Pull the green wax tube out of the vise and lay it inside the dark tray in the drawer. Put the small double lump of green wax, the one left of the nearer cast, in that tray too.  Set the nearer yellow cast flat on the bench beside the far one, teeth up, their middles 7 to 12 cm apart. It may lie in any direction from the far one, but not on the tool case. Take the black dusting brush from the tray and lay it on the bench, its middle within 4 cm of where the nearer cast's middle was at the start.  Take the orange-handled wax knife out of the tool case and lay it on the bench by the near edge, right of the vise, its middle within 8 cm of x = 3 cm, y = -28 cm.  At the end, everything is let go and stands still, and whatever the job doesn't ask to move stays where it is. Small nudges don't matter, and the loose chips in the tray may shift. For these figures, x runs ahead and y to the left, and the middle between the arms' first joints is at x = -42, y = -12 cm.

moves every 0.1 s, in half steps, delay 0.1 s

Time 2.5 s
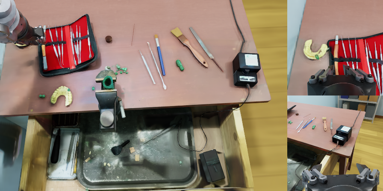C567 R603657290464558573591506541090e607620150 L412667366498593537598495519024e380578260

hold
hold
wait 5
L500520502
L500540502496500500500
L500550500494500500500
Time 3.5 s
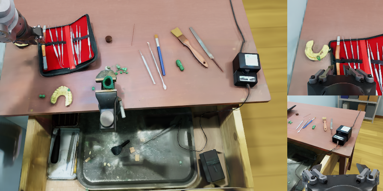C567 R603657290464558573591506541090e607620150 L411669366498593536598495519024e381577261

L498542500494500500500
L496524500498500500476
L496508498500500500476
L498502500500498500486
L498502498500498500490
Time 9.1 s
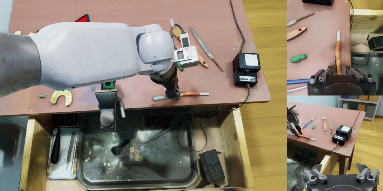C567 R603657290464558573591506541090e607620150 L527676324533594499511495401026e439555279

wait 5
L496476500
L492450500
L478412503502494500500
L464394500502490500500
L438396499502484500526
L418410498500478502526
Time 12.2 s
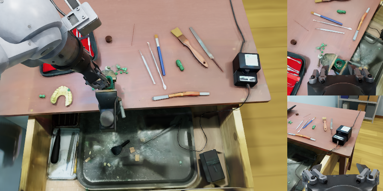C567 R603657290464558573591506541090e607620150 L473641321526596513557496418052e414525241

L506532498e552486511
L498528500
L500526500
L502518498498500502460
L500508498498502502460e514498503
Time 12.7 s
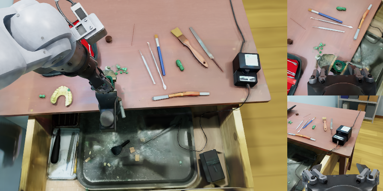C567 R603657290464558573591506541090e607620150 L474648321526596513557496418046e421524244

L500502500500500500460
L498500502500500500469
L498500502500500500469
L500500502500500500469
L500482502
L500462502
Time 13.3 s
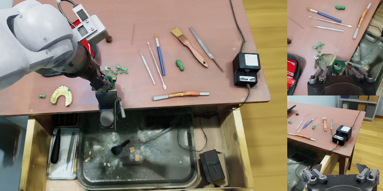C567 R603657290464558573591506541090e607620150 L474649321526596512556495417032e422524244

L500450502
L502452502
L502472500e515486481
L504488500e517490489
hold
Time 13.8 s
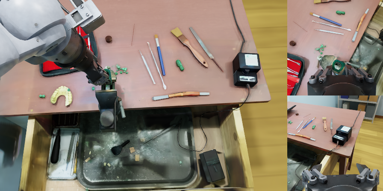C567 R603657290464558573591506541090e607620150 L474640321526596512556495417032e423521240

hold
hold
L502498496
hold
hold
hold
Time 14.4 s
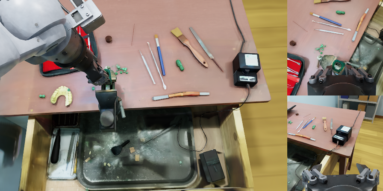C567 R603657290464558573591506541090e607620150 L474640321526596512556495417032e423520238

hold
L487504475
L476508449
L458512414498502502490
L447516389498504504490e470480414
L444534381e472484417
L446550383498502502490
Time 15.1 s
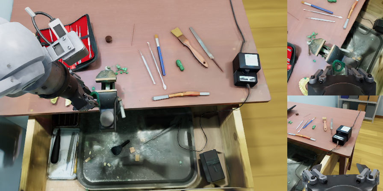C567 R603657290464558573591506541090e607620150 L466643303525596511555496416032e418518227

L455578396
L464598412
L477618431496496500490e481522561
L489630447496496500490e481538603
L494636460496496500490
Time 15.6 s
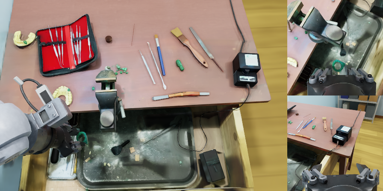C567 R603657290464558573591506541090e607620150 L456665284524596513555497417032e411522227

L498636464496496498490
L500636466496496498490
L500638466496496498490e470622633
L497632470e468632615
L501622474496496496490
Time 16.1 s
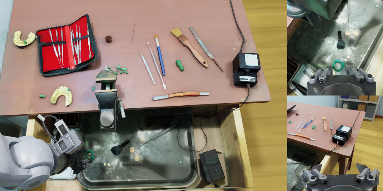C567 R603657290464558573591506541090e607620150 L455699278524596514557497418032e407542260

L501592484
L498566490
L500548500
L502542500
L502524502500500500515e492530510
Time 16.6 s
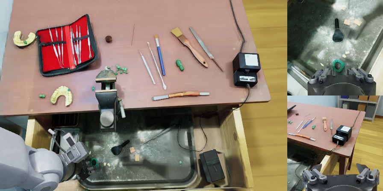C567 R603657290464558573591506541090e607620150 L455718275526596512559495419032e405563274

L502508502500500500515e488514499
L502500504502498500512
hold
hold
hold
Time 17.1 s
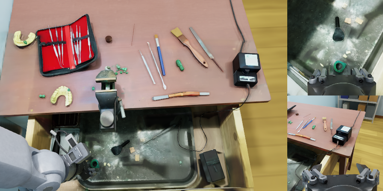C567 R603657290464558573591506541090e607620150 L455720275525596513559495419045e404565275

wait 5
L496474502
L494448504
L485414511500498500500
L479392513500496502500
L473378525500490504538e462392380
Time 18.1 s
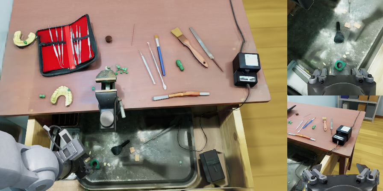C567 R603657290464558573591506541090e607620150 L454708276525596512560494420045e402554266

L469378529500486504538e462404366
L470378539502482502527
L466380540500480504509
L463392560502470502500
L458400582506462500500
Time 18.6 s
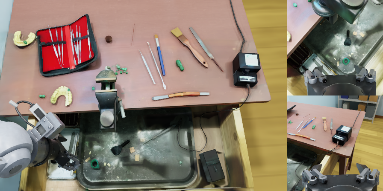C567 R603657290464558573591506541090e607620150 L446678282520597512572494431083e397532237

L455426598508450498500
L457450610512442497500
L461478608512444497500
L467494605512446499500e534498548
L474502581510458500500e526504545
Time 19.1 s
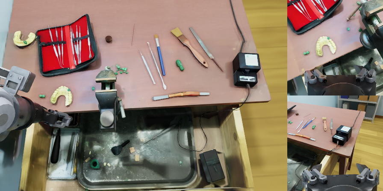C567 R603657290464558573591506541090e607620150 L436665306514595528596494472083e401527230

L483502559508472500500
L493500530504486500500
L498498510
hold
hold
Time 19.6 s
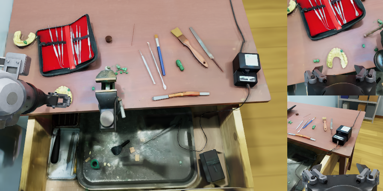C567 R603657290464558573591506541090e607620150 L433665315508594534599495489083e404528238

hold
L498518510500504500500
L497536520500508500500
L497542518
L497538514500504498500e466538530
L502532510e463538522
L502530506
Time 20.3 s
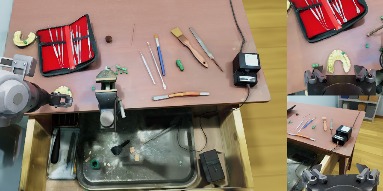C567 R603657290464558573591506541090e607620150 L432673319510594534599495484083e402533244

L502516504500500500460
L498506502500500500460
L500500502500500500460
L500500502500500500460
L500500502500500500460
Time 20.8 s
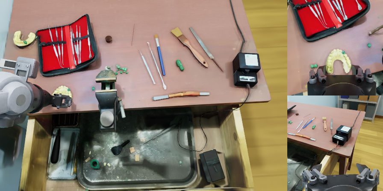C567 R603657290464558573591506541090e607620150 L433676319510594534599495484066e400535246

L500500502500500500460
L498478502
L496458504
L496446510e478490459
L494450508e476494463
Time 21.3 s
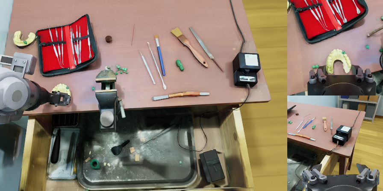C567 R603657290464558573591506541090e607620150 L432671319510594533599495484066e399534243

L500470508
L500488506
hold
hold
L479498515500496500490
L458498532500494500490
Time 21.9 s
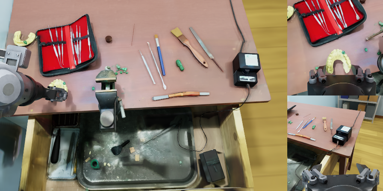C567 R603657290464558573591506541090e607620150 L431666321510594534599495484066e397534239

L429498557500490500490
L411500570500488500490
L398498579502486500490
L398500579500486500490
L402500577500488500490
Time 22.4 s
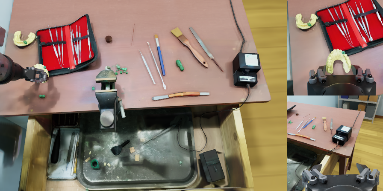C567 R603657290464558573591506541090e607620150 L413666335508594534600495492066e394538243

L406500576502488502490
L429514553502490502490e516516539
L454524534500494500490e522512537
L473534515
L479536511
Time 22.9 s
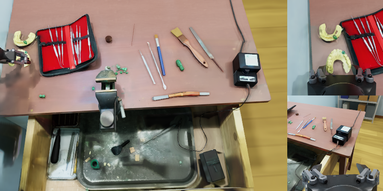C567 R603657290464558573591506541090e607620150 L397669349505594535600495500066e395543251

L492538504
L496536502e509512520
L498522502500500500514e509504514
L496508500500500502513
L498500502500498500511
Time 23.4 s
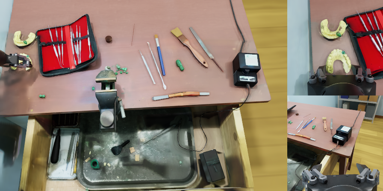C567 R603657290464558573591506541090e607620150 L395676350505594535600495500070e396547256

hold
hold
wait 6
L500478492
L503458486
L524444465500502500500
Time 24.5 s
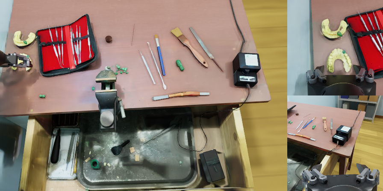C567 R603657290464558573591506541090e607620150 L395674349504594534600495501077e396545254

L539446442
L560472421496506500460
L570498411496508500460
L573510407494508498469
L570510409494506498488
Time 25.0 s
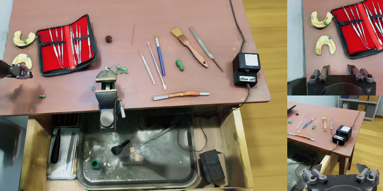C567 R603657290464558573591506541090e607620150 L406666332505595532600496497043e397535243

L553506434
L540504450498504500500e491494478
L519502475e487502485
L514500493
L504498500
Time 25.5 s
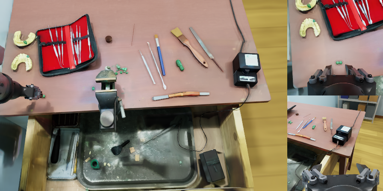C567 R603657290464558573591506541090e607620150 L415668320506595530600495495036e397532238

L504498502
L504498502
L504498500
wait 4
L502514506500498500500
L502530510500496500500
L500536508
L500532506
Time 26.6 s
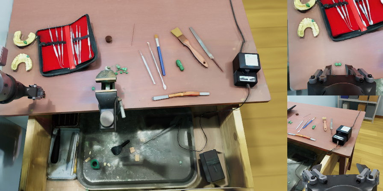C567 R603657290464558573591506541090e607620150 L416671321506595530600495496036e396534240

L500526506
L500524504e483522515
L498514502500498502464e484518507
L500508500498498500464
L502502500500500500476
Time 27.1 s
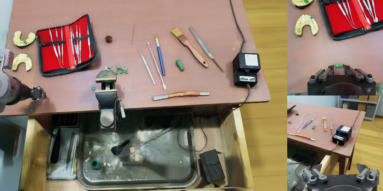C567 R603657290464558573591506541090e607620150 L416676322505595530600496497020e394538244

L500502500500500500484
L500502498500500500484
L500502498498500500484
L502480496
L504460494
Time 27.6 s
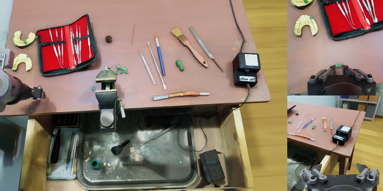C567 R603657290464558573591506541090e607620150 L416676322505595530600495497017e395538244

L504450496
L504454496
L502474498
L498490500
hold
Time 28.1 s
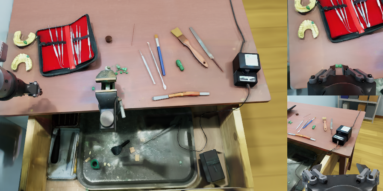C567 R603657290464558573591506541090e607620150 L418667321506595530600495497017e395534238

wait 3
L517500479498512500490
L536500458496524500490
L564502429492538500490
L580500412490550502490
L591506404488554501490e535472490
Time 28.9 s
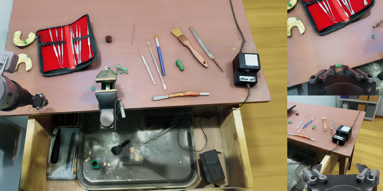C567 R603657290464558573591506541090e607620150 L426667311510597524597496476017e395532235

L591512404490556504490e550468500
L576544416494556504490
L574574427498554500490
L557606449500544494490e500550590
L542622468502538492490e491574604
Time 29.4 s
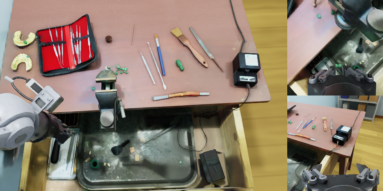C567 R603657290464558573591506541090e607620150 L446678293517598514574497433017e400533241

L525630479502532492490
L525630485505528488490
L519622489504524490490
L515616487500522492490e485610569
L510586494500516494490e486588545
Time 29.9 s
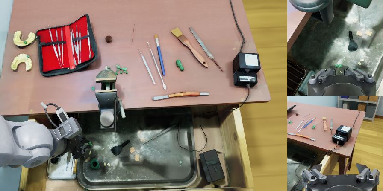C567 R603657290464558573591506541090e607620150 L453709289528595513552496414017e399554265

L506560500500506496490
L504544502
L502540500
L502522502500500498514
L504506502500500498514
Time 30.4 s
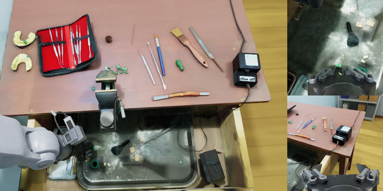C567 R603657290464558573591506541090e607620150 L454722289531594511547495412017e398568272

L504500502500500500512
hold
Le494504498
Le492504496
hold
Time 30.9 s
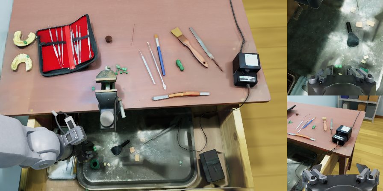C567 R603657290464558573591506541090e607620150 L454723289531594511547495412029e397569272

hold
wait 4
L500480500504496494500
L500460500506494490500
L528452497511488479500
L560452497516484469500
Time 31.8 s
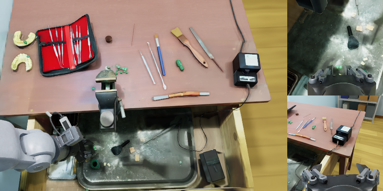C567 R603657290464558573591506541090e607620150 L455718290536592517550496413029e393569269

L579474488516482469500
L589492488517482471500e464586500
L575502484511488479500e474582505
L553502485507492484500
L530498495504496490500
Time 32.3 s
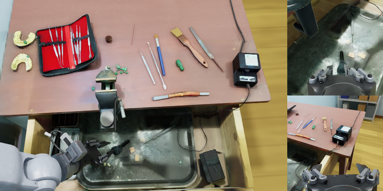C567 R603657290464558573591506541090e607620150 L472713289552578535560496420029e384581266

L510500492
hold
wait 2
L520512509
L535524520
L537532524
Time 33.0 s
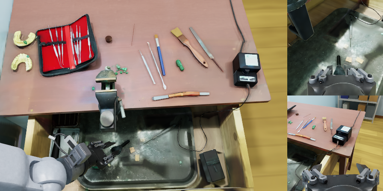C567 R603657290464558573591506541090e607620150 L476714290554576537561495421029e385586268

L531534522
L519534515
L510530508e508534508
L502518504500498500470e498522500
L500508502500498500470
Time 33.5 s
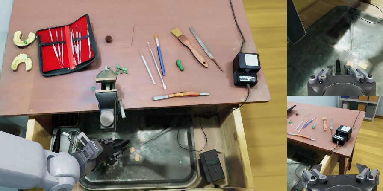C567 R603657290464558573591506541090e607620150 L482722293554576537561495421024e390594273

L500502500500500500481
L498502500500500502489
L498502500500500502489
L498502500500500500489
L492480496
L485458489
L485448487
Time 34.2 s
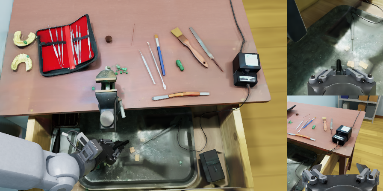C567 R603657290464558573591506541090e607620150 L481720293554576537562495422012e389593272

L487450485
L494470490e475484475
L500488494e485500485
L502498498
hold
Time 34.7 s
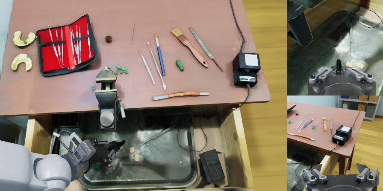C567 R603657290464558573591506541090e607620150 L478713291553576537562495422012e384586266

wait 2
L482480497494502510490
L462462496485502519490
L440430503478504531490
L422416500474504539490
L421396510478506537490e505376432
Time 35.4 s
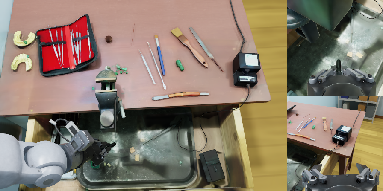C567 R603657290464558573591506541090e607620150 L468705288539589523561493421012e383571261

L423394512478506535490e519384435
L439384525489504521490
L448378536497506512490
L452386548504504502490e497434406
L455390568508502496490e496448414
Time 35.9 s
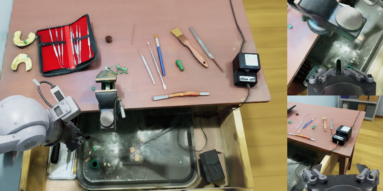C567 R603657290464558573591506541090e607620150 L453678290521598507558493418012e384547243

L449424594512500491490
L450452616515500483490
L454486616513498481490e492514510
L456504618513496481490e502516532
L464524582508496490490
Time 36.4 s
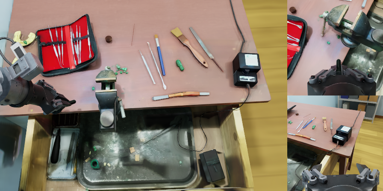C567 R603657290464558573591506541090e607620150 L443664315534593516554495416012e381545234

L473532557504496494490
L489536527
L491536518
L498536510
L498536506
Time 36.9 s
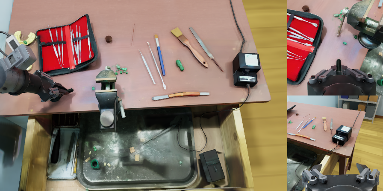C567 R603657290464558573591506541090e607620150 L439672325538590519556494417012e381549242

L500520504502500500515
L500506502502500500515
L500502500500500500512
L498500500
L498500502
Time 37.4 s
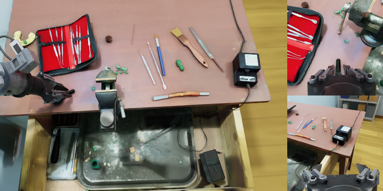C567 R603657290464558573591506541090e607620150 L439675325538590520556495417025e381551244

hold
hold
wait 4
L496474498498500504500
L492448494496500506500
L486410493493500514500
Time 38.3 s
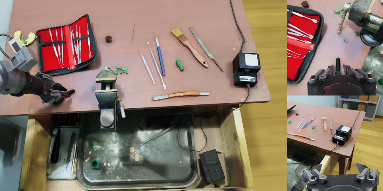C567 R603657290464558573591506541090e607620150 L438672325537591518556494417025e383549243

L477392489489500519500
L480404497493500518500
L482430501495500514500e565434483
L490466498498500508500e548456492
L490488504
